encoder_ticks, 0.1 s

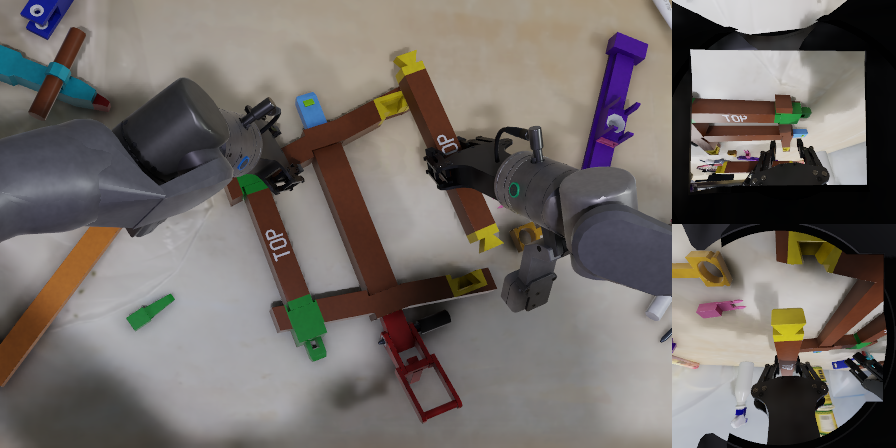R joints 68 41 -88 -109 -68 -32 53, 456 -65 78, 50 23 -84, -42 91 0, 26. L joints -100 49 125 -103 95 -32 5, 445 114 68, 28 -42 -87, 84 54 1, 40. Camera 178 198 848, 24 -18 -96, 1 -98 18
2823,2517,1045,812,1277,1687,2650,26,909,2608,3471,874,3127,1685,2100,40

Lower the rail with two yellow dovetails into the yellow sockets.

2810,2520,1045,767,1297,1721,2707,14,909,2608,3471,874,3127,1685,2100,40
